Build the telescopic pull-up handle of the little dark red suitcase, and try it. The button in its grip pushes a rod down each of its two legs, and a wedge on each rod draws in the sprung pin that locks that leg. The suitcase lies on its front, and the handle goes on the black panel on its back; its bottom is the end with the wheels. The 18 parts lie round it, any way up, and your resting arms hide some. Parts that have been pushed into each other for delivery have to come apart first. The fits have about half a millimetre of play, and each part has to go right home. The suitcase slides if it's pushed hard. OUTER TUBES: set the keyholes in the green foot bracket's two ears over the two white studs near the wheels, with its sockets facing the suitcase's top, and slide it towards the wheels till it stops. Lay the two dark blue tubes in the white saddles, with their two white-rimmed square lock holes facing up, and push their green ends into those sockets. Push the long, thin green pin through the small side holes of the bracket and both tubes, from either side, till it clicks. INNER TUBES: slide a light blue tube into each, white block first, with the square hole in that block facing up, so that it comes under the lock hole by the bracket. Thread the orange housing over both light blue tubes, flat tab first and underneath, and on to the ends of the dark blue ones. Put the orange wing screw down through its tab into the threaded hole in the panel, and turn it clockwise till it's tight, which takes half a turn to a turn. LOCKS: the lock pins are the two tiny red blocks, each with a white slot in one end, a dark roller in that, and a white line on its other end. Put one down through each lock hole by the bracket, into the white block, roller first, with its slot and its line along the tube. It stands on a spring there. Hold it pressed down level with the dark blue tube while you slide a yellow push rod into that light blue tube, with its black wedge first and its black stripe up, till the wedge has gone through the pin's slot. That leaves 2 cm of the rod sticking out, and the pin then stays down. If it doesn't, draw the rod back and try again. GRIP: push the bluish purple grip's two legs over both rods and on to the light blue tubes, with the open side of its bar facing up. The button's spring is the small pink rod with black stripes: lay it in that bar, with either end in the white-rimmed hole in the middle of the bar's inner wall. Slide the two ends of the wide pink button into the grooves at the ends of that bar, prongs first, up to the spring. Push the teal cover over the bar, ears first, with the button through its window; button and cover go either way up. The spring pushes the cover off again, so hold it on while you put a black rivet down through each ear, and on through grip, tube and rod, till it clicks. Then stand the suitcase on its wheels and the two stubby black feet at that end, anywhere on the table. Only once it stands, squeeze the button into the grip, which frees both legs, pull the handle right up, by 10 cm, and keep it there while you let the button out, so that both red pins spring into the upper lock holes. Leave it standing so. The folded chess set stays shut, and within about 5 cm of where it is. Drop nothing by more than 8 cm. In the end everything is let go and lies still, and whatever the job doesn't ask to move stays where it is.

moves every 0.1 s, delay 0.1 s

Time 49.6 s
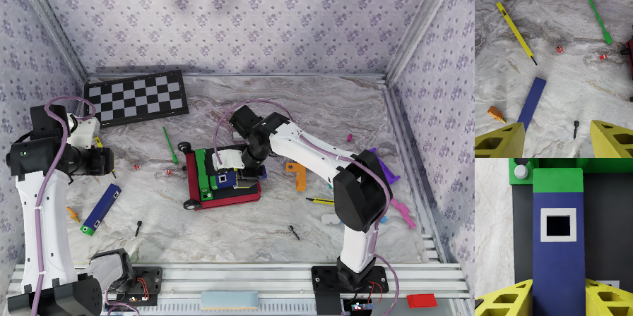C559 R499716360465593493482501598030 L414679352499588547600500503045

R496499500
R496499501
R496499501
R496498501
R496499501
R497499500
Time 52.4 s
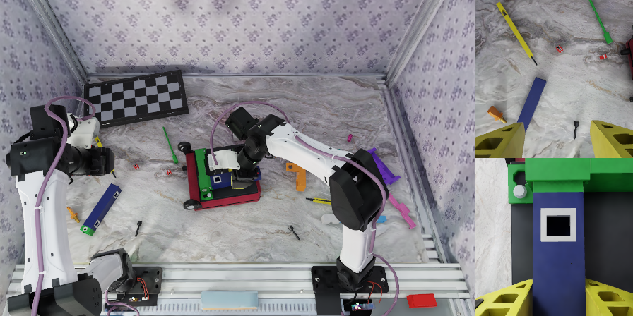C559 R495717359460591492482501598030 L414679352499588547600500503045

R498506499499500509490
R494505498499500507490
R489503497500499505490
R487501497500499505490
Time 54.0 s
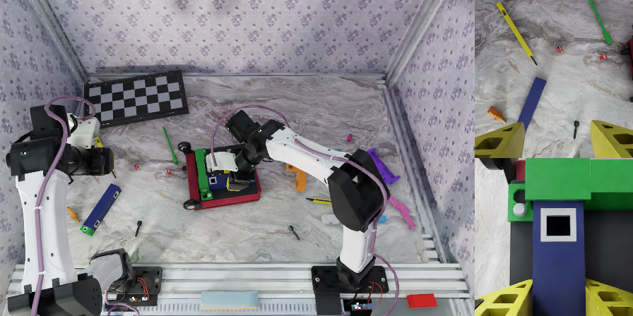C559 R492719359453588491482501598030 L414679352499588547600500503045

R497499499
R497499500
R497499499
R497498499
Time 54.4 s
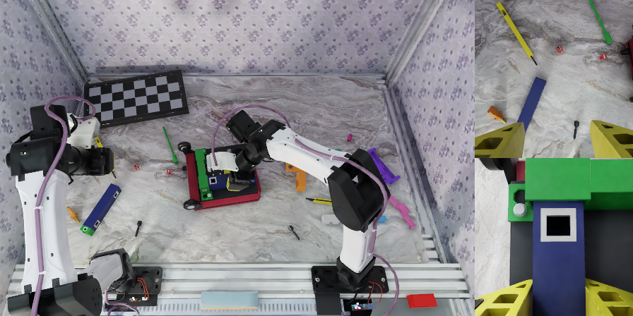C559 R492719359453588490482501598030 L414679352499588547600500503045

R498499500 L494510494497504501513
R499500500500500500490 L487520489494508502513
R499500500500500500523 L480536481492514501507
R499500500500500500523 L480549477491520500500
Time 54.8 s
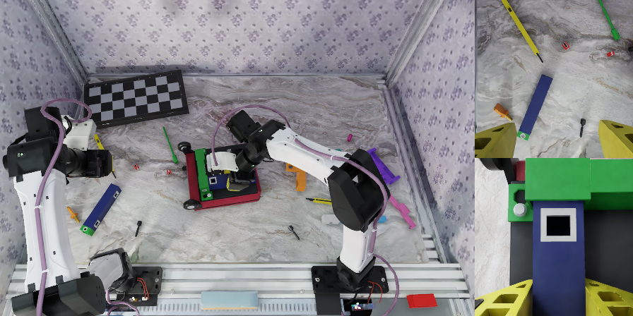C559 R492719359452587490482501598036 L408683349497590543600502502057

R500500499500500500516 L483555476495524498500
R505503497499500497500 L485555480500527497500
R507504496498500496500 L486554484506528497500
R507504496498500496500 L486554487510528498500
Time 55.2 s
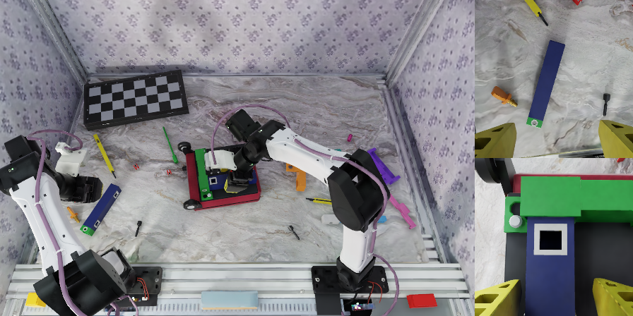C559 R490718360449586491481499598051 L400703339506594534599497489057

R511490498498501496500 L488552490513526498500
R515477499499501496500 L490550493514524499500
R523464501500506497500 L494542499514520500500
R530455504501510498500 L498535503513517501500
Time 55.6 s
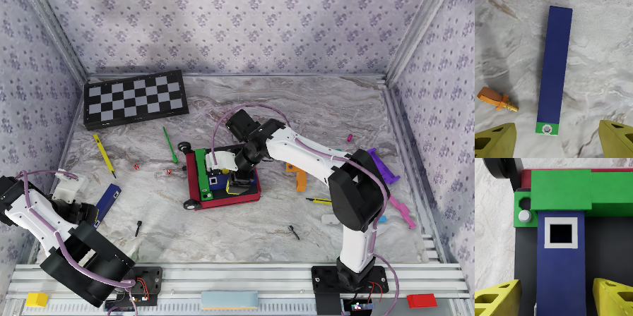C559 R491716358452587488482503598051 L394720334515591539596496473057

R548448504502521498500 L503527509511513501500
R563443504503531497500 L506522511508509499500
R576445502502540496500 L508513509506506498500
R583454498500545494500 L509507506505504497500
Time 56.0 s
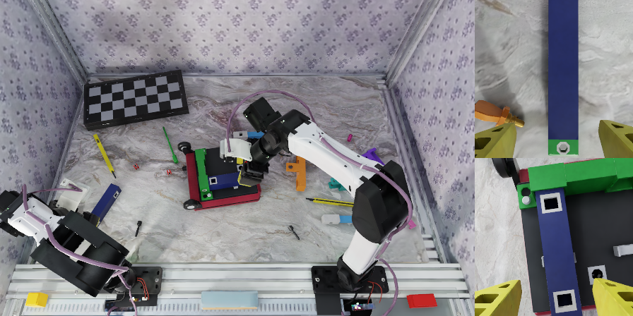C559 R503702359450587499500501600051 L392727335515589543594501465057

R587464497497548493500 L511504504504503496500
R588470497496549493500 L513504502503503495500
R590474496496551494500 L514503501502503494500
R591477494497551495500 L515503501502502494500
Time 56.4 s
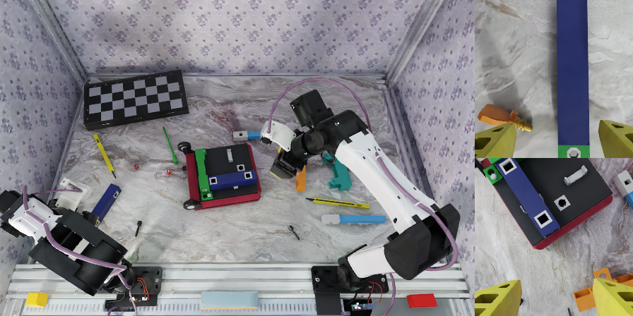C559 R531687360458588523551502586051 L391727336514588545593504464057

R591480492498551496500 L514503500501502495500
R590483492498551496500 L511502500501501496500
R585487491499549496500 L506500499
R580490491499546497500 L503499499
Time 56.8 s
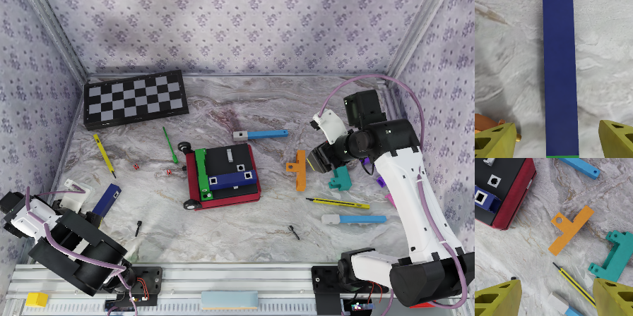C559 R555682360473588538584502555051 L394728336517587547593502462057

R568491492501540497500 L502499498
R560492492502534497500 L502500498
R545493493502526497500 L502500498
R537495494502521497500 L501500498
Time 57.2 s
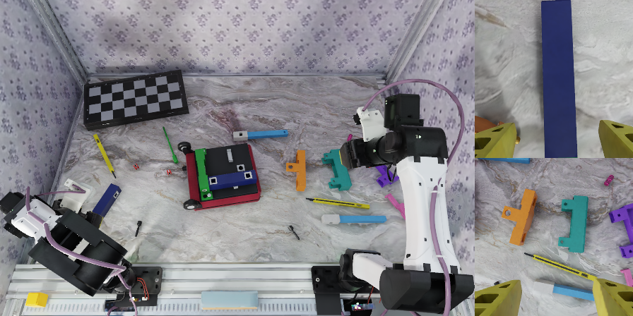C559 R576680359490589545599504515051 L394728337518586547593501462057

R524495494502514497500
R516495495502509496500
R510495495502505496500
R509495495502504496500
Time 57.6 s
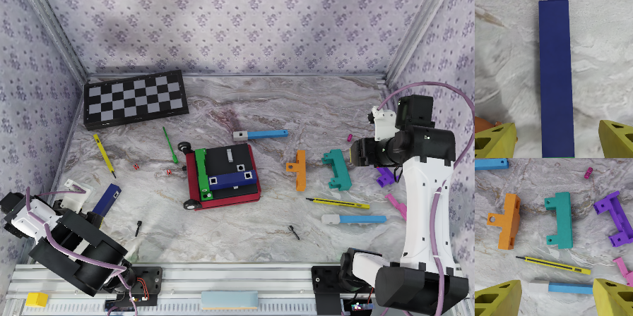C559 R580680359493589545600504507051 L394728336519586547593501462057

R509495495502504496500
R509495495502504496500
R508496496502504496500
R506498497501503497500
